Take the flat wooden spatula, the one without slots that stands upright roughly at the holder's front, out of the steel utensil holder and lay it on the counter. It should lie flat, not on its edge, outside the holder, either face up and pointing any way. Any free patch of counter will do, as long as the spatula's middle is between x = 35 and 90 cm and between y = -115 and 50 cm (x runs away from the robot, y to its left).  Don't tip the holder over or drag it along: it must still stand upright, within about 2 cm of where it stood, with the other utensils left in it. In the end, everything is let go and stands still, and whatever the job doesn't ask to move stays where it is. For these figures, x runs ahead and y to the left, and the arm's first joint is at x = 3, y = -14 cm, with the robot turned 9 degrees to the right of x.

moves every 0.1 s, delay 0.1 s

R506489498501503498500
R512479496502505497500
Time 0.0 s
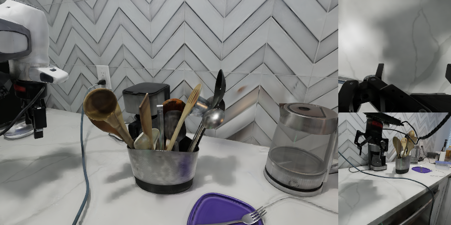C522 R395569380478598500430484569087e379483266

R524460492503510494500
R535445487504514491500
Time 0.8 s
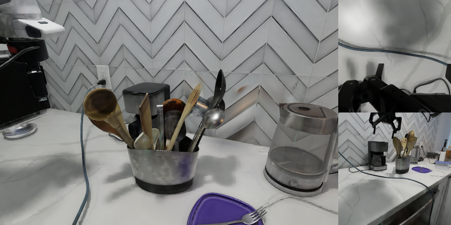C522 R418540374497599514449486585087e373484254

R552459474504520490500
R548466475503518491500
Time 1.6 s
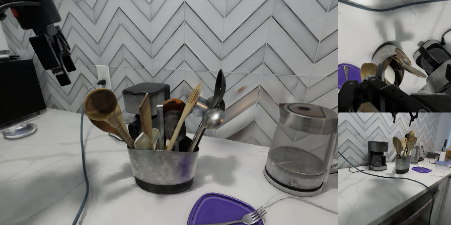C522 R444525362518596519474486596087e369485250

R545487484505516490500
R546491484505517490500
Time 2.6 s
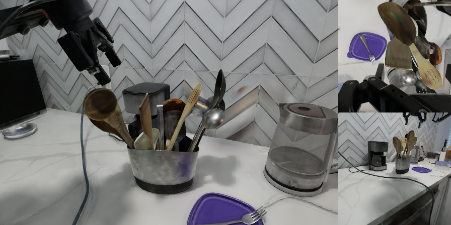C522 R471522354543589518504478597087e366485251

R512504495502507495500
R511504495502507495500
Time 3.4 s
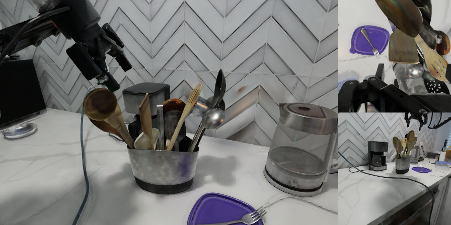C522 R477525353549586516512475596087e365485253

R504500498500502497500
R503500498500502497500
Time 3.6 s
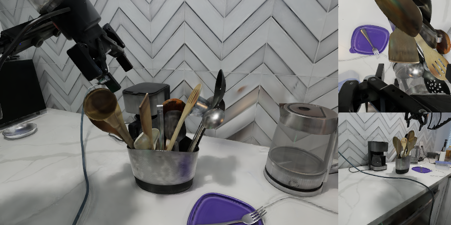C522 R477525353549586516512475596087e365485253

R503500497500502497500
R502500498
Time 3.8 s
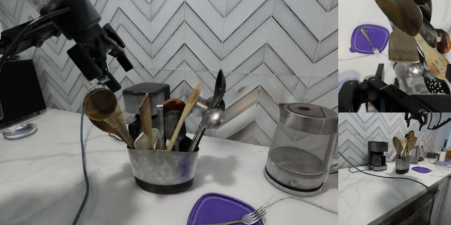C522 R477525353550585516513475596087e365485253

R501500497
R500500498
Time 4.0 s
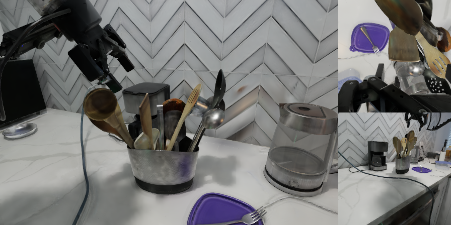C522 R478525353551584515513474596087e365485253

R499499498
R499499498
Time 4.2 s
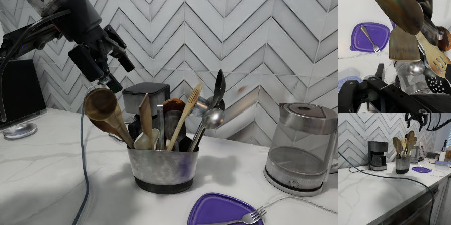C522 R478525353552584515513474596087e365485253

hold
hold
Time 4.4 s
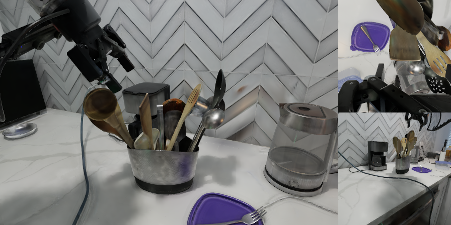C522 R478525352552584515513474596087e364485253

hold
hold
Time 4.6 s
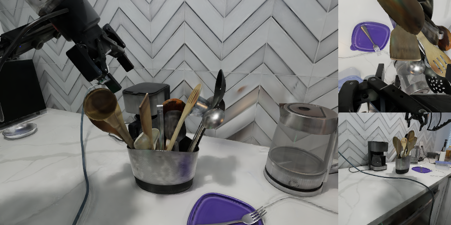C522 R477525352552584515513474596087e364486253

hold
R504508501
R508516502500502501500
R514527503501503501500
R520535505501504500500
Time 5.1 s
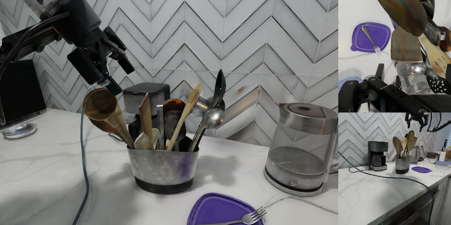C522 R478527352552584515514474596087e364485253

R521535506501504500500
R519532507
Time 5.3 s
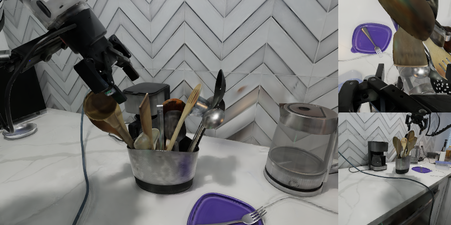C522 R481532352552584515516473595087e365485254

R515524507
R512517507
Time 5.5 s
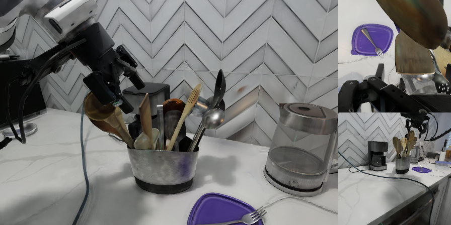C522 R484538352552584514517473595087e367485256

R509512506
R507509506
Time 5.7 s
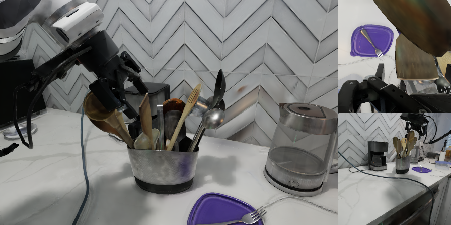C522 R485540353552584514518473595087e368484257

R505506505
R504503504
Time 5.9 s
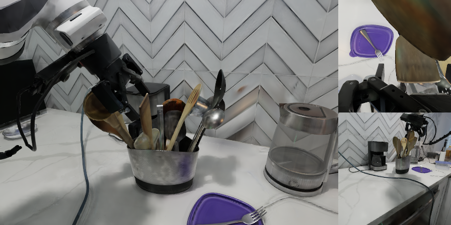C522 R486541353552584514518473595087e369484257

R503502504500500500460
R503501504500500500460
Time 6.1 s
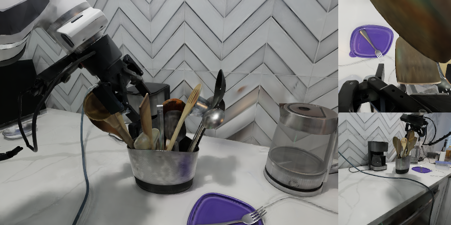C522 R486541353552584514518473595085e369484257

R503501504500500500460
R503502504499500500460
